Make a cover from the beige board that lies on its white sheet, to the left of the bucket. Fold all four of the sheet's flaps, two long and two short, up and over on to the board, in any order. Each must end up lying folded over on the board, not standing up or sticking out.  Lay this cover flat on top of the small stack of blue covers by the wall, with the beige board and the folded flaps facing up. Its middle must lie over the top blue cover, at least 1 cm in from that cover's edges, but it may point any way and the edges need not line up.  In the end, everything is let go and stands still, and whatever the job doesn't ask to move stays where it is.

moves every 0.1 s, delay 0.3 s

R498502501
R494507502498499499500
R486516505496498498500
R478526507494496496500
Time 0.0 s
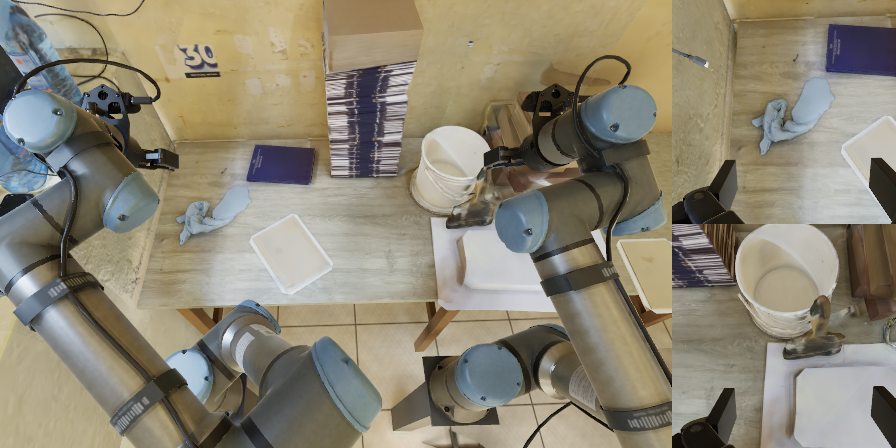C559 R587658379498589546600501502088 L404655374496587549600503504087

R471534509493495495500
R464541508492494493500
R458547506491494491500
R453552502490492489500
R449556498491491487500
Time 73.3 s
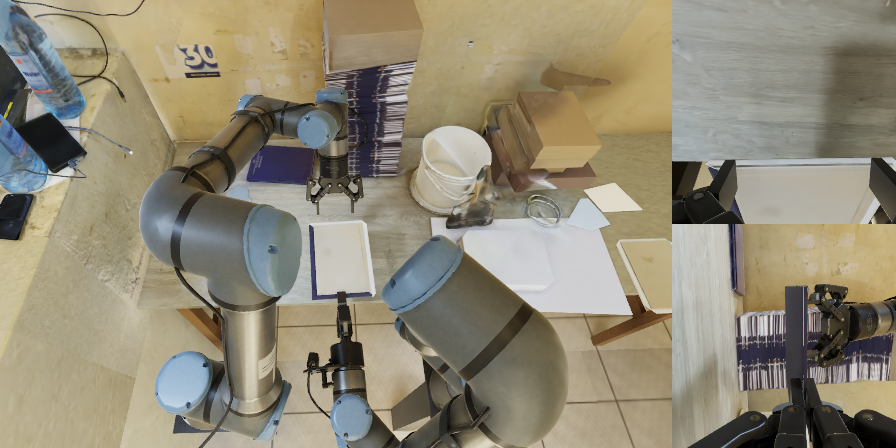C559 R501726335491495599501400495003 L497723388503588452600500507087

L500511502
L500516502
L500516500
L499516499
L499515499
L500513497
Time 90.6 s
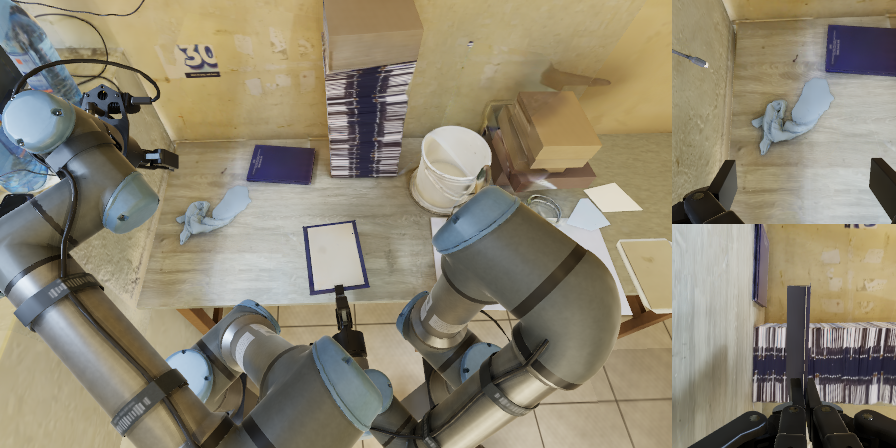C559 R499724339484510598494401509003 L404654374496587549600503503087

R497487513493488499497
R498487512495488501497
R499487512496489501497
R500488511498490502497
R501489510499492502497
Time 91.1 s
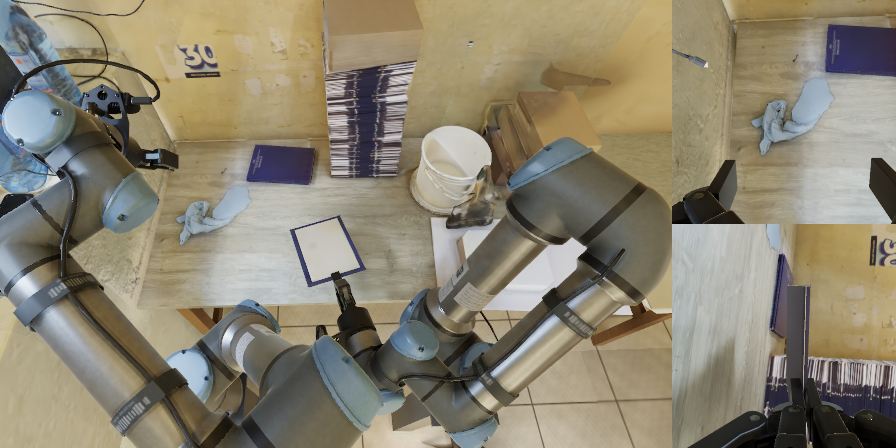C559 R497718345468525591487403522003 L404655374496587549600503503087

R502491508500494502497
R502493506500496502497
R501495504
R500498502
hold
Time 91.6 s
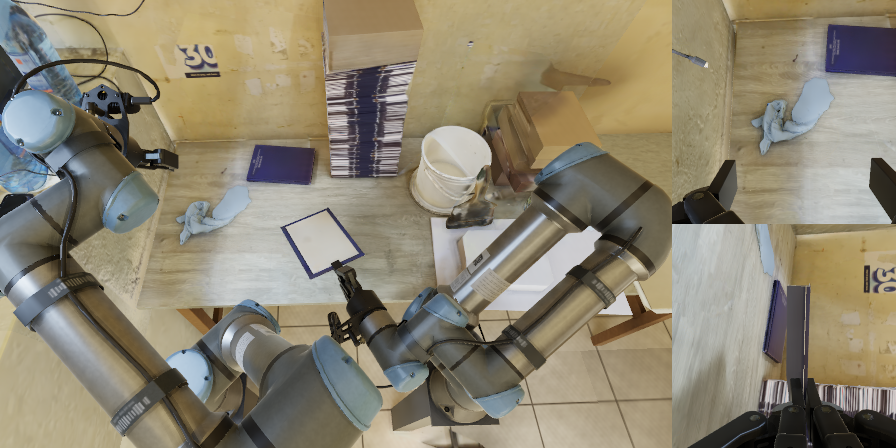C559 R497713349455527585487404523003 L404655374496587549600503503087

hold
hold
hold
hold
R500499501
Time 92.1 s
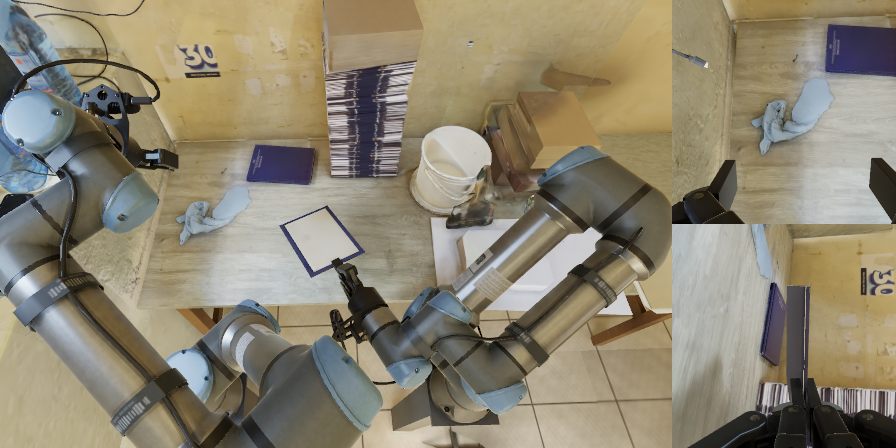C559 R497712350454526585488403523003 L404655374496587549600503503087

R500497501499502499497
R500496502498503498497
R499494502497505497497
R498494503496505497497
R497493503495506496497
R495493504494506496497
R492493505494507496497
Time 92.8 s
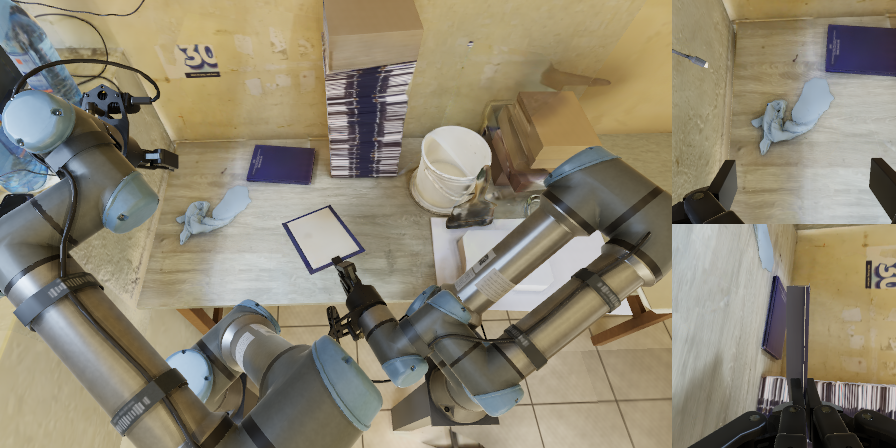C559 R497711351458529586486404526003 L404655374496587549600503503087

R489494506494507496497
R486495507493506496497
R482496509492506496497
R479498512492505497497
R476499515492505498497
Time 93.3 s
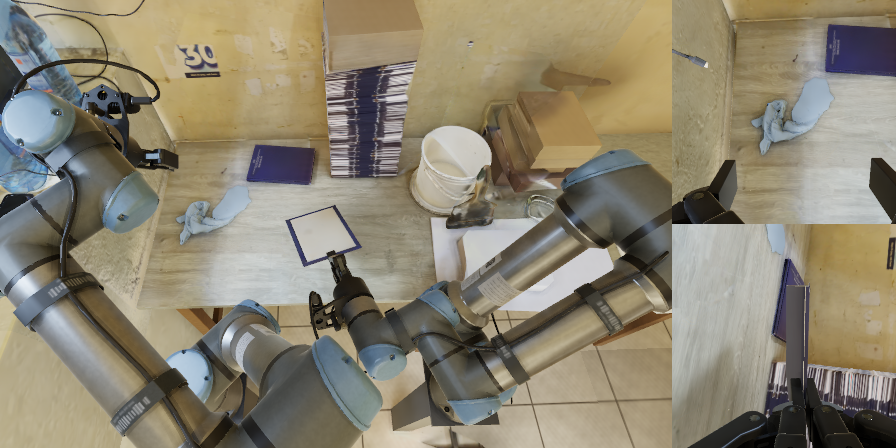C559 R493708353469540587483408536003 L404655374496587549600503503087

R473501519493504499497
R470502523493503499497
R469505527494502499497
R469506532494501500497
R469508537495500501497
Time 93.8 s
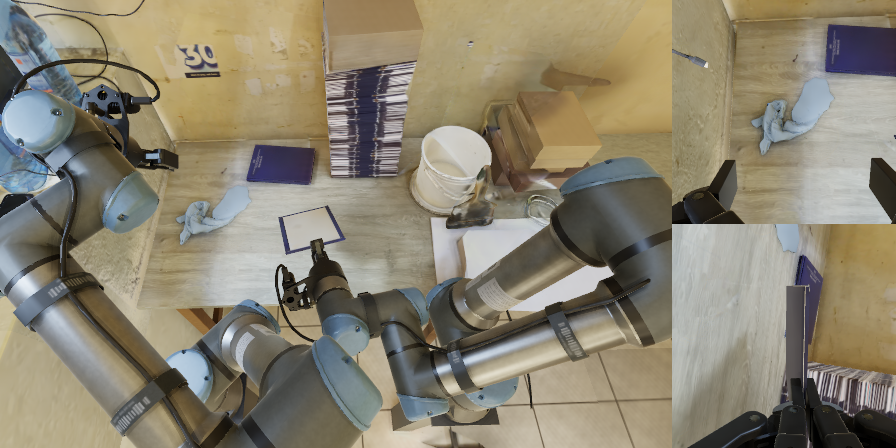C559 R483707359478551583483414548003 L404655374496587549600503503087

R470510543496499502497
R473511547498499503497
R476512551500499503497
R480513553501498503497
R485514556502498503497
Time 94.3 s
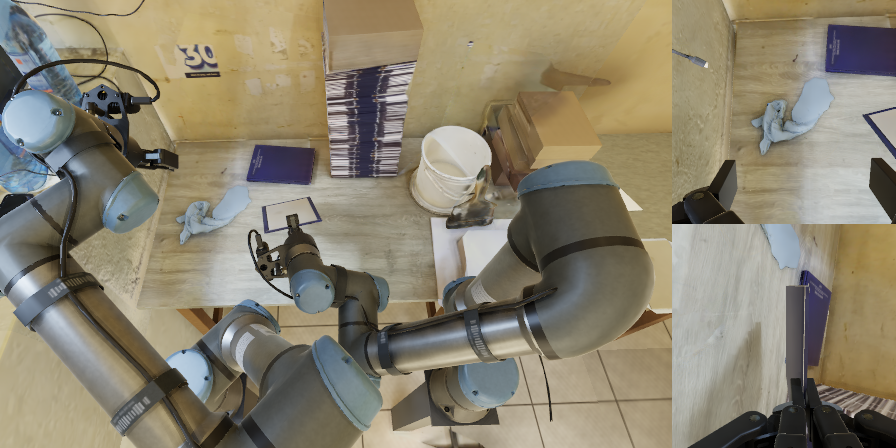C559 R468711376478557579484418555003 L404655374496587549600503503087

R491515557503498503497
R496515556505498502497
R500515554506498502497
R504515552506498501497
R508515549506498501497
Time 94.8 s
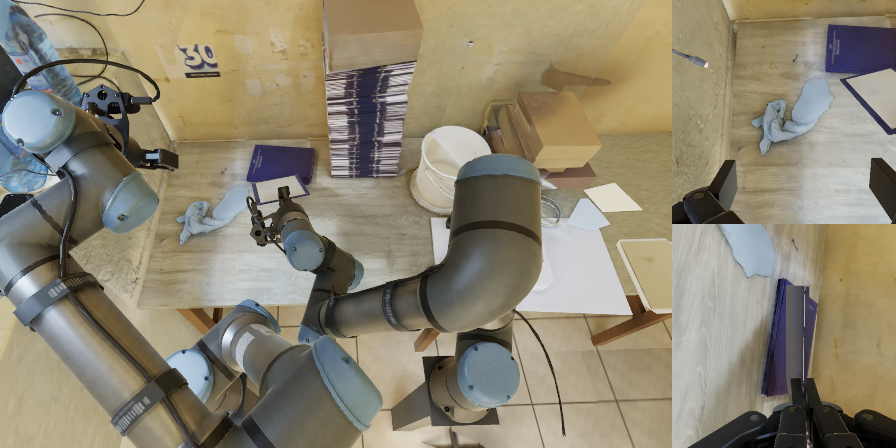C559 R461717401473554580487416552003 L404655374496587549600503503087

R511514544507499501497
R513512539507499501497
R514511534506499500497
R513509528505499500497
R511508522504500500497
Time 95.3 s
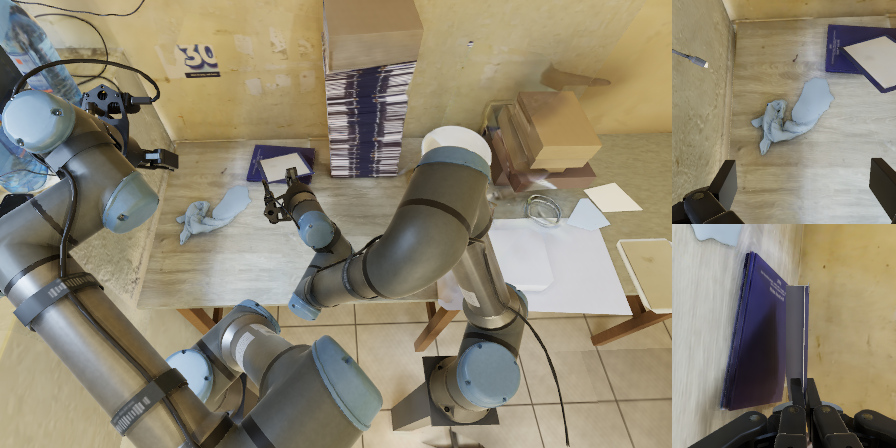C559 R463723423470544584488410543003 L404655374496587549600503503087

R508506516504500500497
R505504510
R501501504
hold
hold
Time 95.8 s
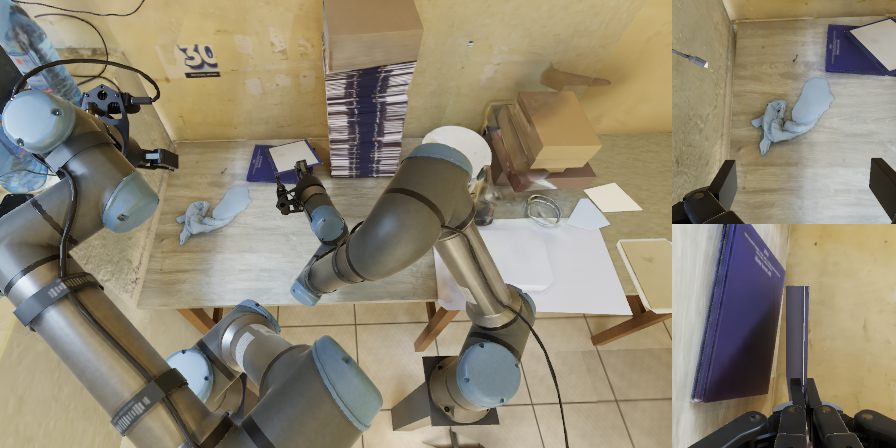C559 R469727435469538587488408536003 L404655374496587549600503503087

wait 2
R499506500
R500511500
R500514500
R500513500
R500511500
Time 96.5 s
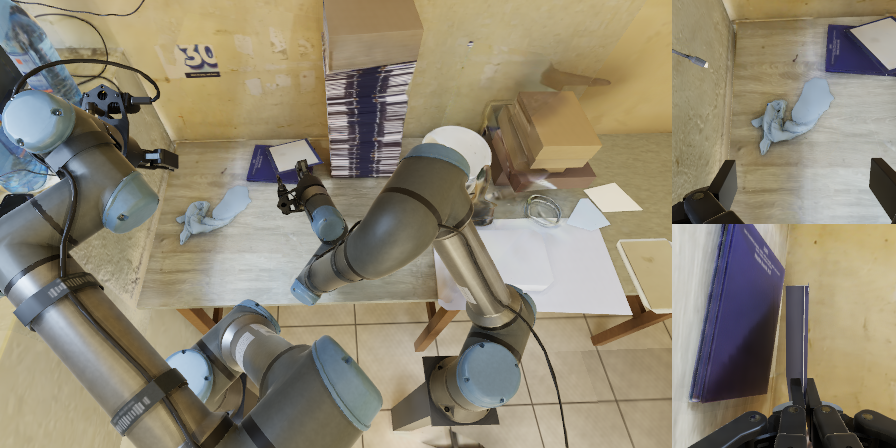C559 R469728435469538587488407535003 L404655374496587549600503503087

R500509500
R500505500
R500503500
R500499500500500500523
R500497501500500500523
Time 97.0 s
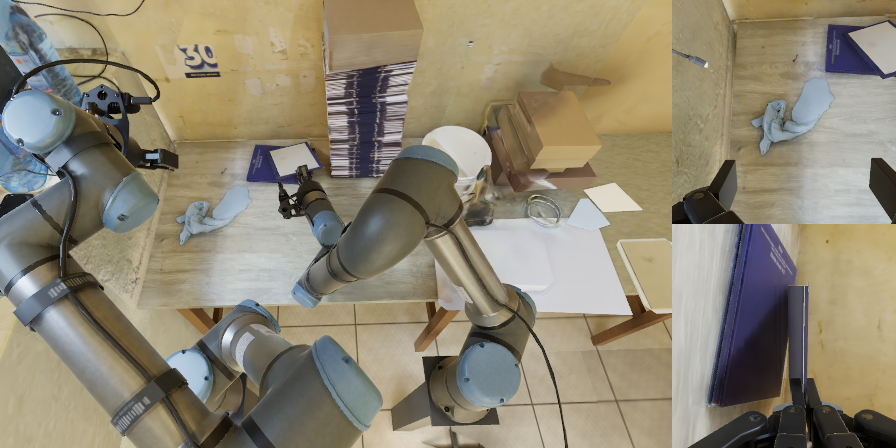C559 R469733435469538587488407535003 L404655374496587549600503503087

R500503499498500500523
R501508497497500499512
R501513495496500499500
R501513496496500499500
R500515496496500499500
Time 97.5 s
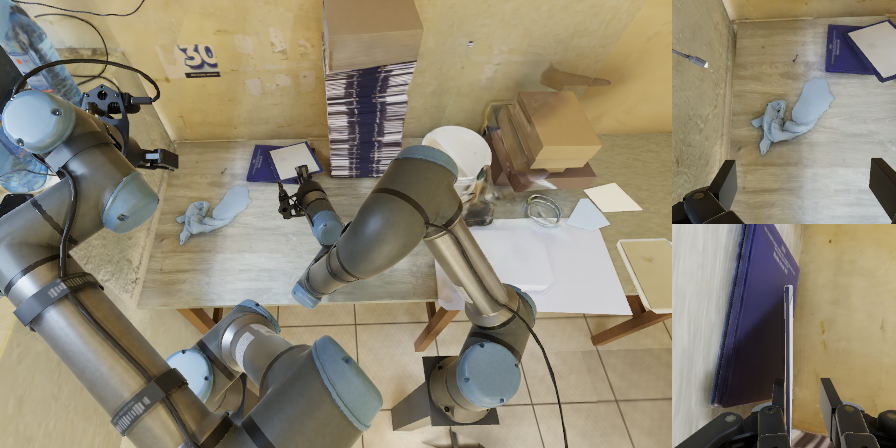C559 R469734435469539587487408537026 L404655374496587549600503503087

R501516496495500498500
R501517496495500498500
R501516497495500499500
R501515498495500499500
R502517498494500498500
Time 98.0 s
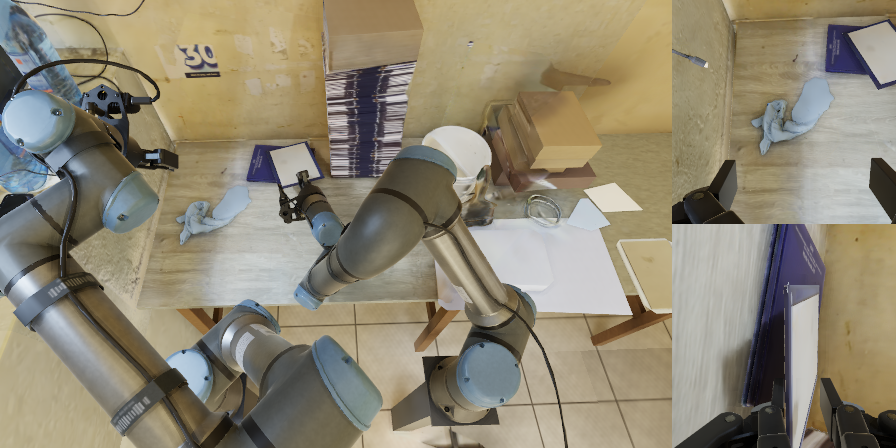C559 R469741433470545584485411543026 L404655374496587549600503503087

R501515498495500498500
R501512499497500499500
R500508499
R501506500
R501502497
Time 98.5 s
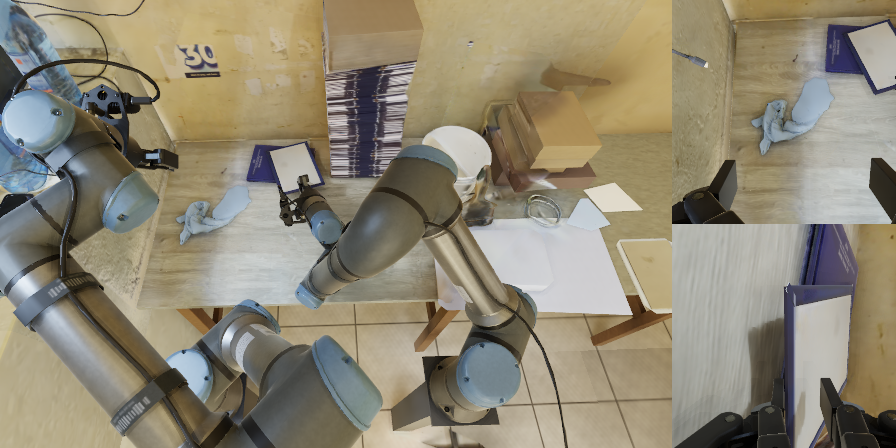C559 R470748432471552580483415549026 L404655374496587549600503503087

R502501493
R503500490
R503498489
R503498489
R503498488
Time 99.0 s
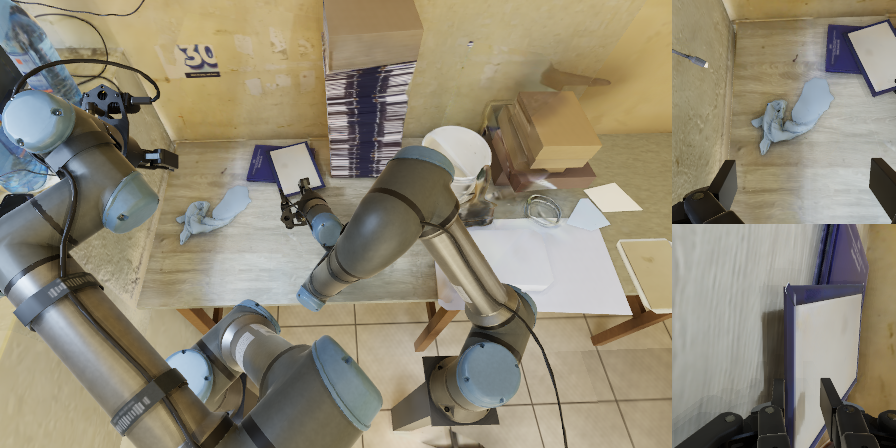C559 R470750431472553580482415550026 L404655374496587549600503503087

R502497488
R502496488
R502494489
R503493489
R502493492
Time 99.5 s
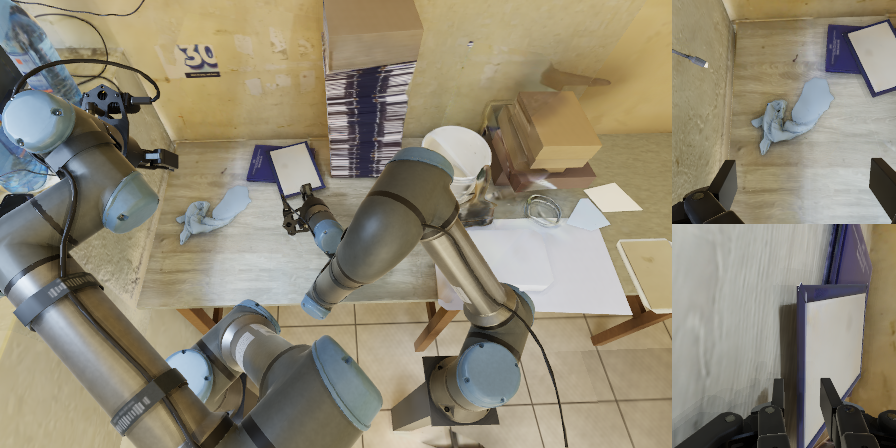C559 R472750426472553580482415550026 L404655374496587549600503503087

R502491493
R501487493
R501484493
R501483494
R501488496
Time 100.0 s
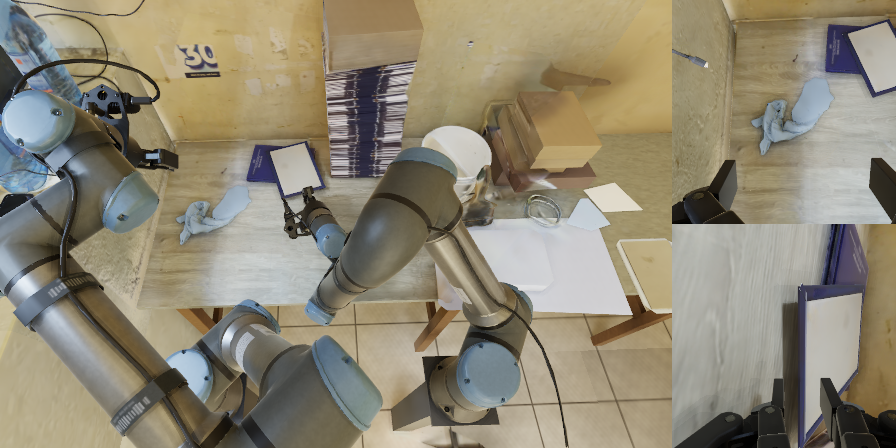C559 R474748422471553580482415550026 L404655374496587549600503503087

R501488497
R500487497
R500488498
R499494498
hold
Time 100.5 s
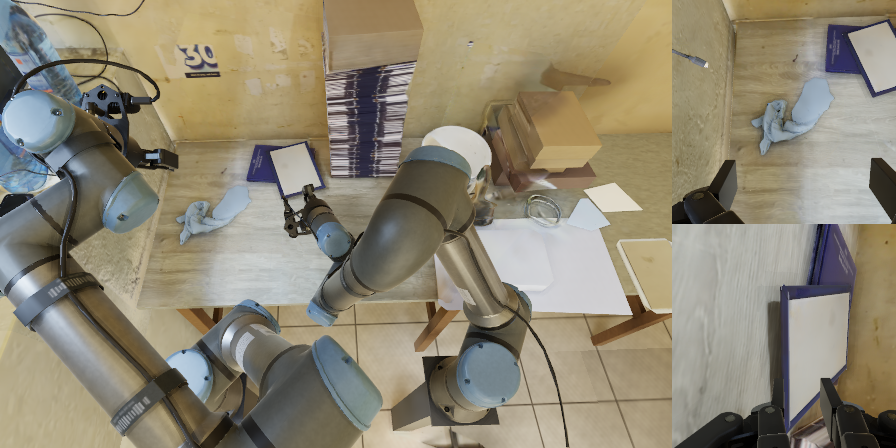C559 R474742420471553580482415550026 L404655374496587549600503503087

hold
hold
hold
hold
hold
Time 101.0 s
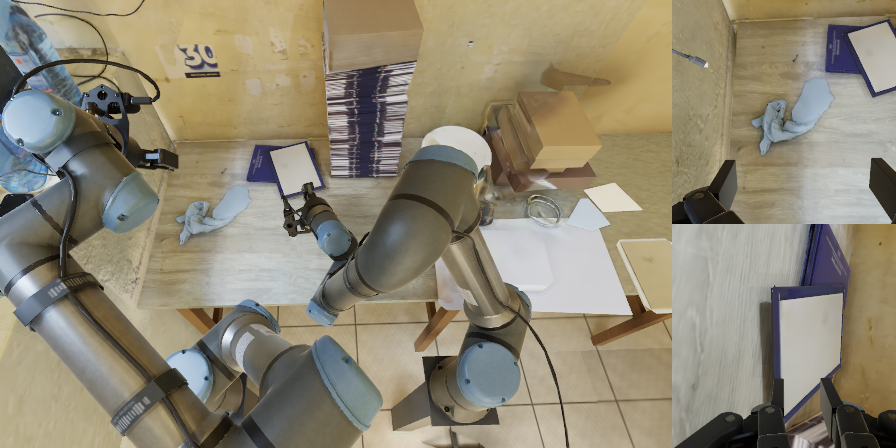C559 R474740420471553580482415550026 L404655374496587549600503503087

hold
hold
hold
hold
hold
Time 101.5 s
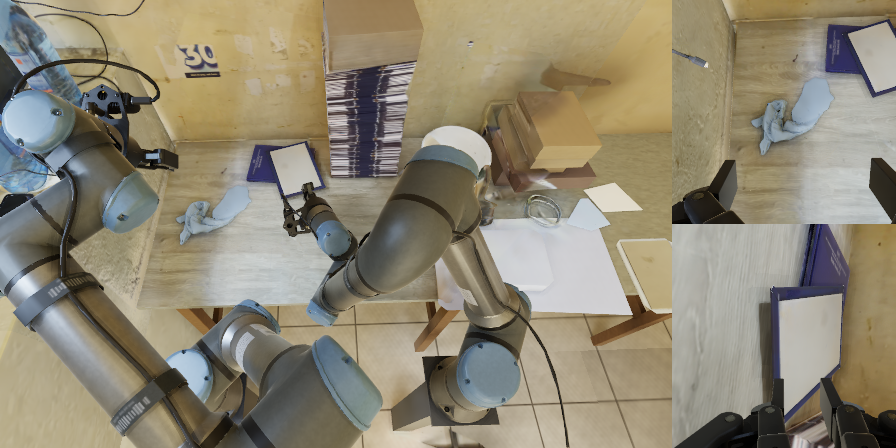C559 R474740419471553580483415550026 L404655374496587549600503503087

hold
hold
hold
hold
hold
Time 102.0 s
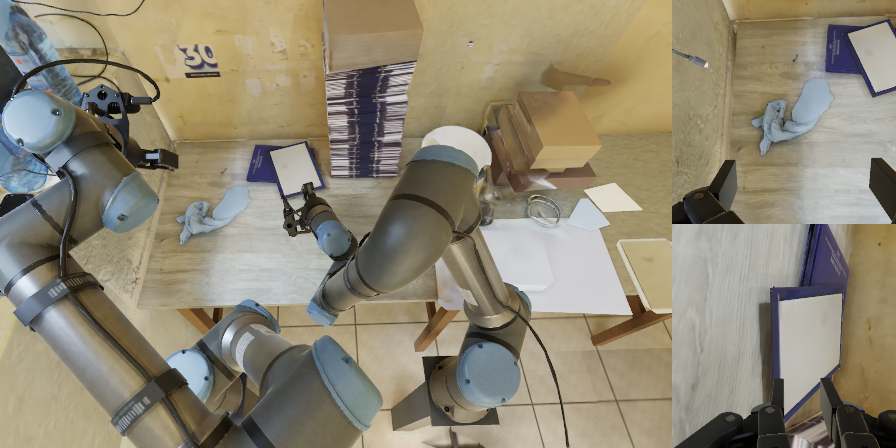C559 R474740419471553580483415550026 L404655374496587549600503503087

done
